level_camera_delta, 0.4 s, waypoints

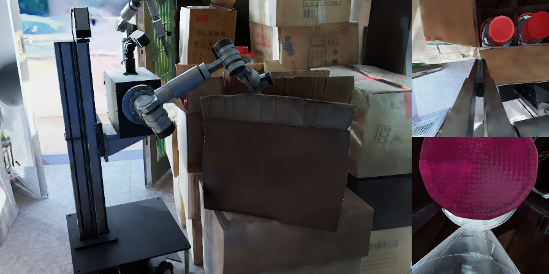R 322 622 1571, 47 88 7, 18 -1 -98, 92. L -202 301 2093, 26 96 4, 12 0 -99, 0. Camera 1395, 0 34 94, 100 0 0

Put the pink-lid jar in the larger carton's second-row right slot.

R510505501501500498500 L502501498500500500500
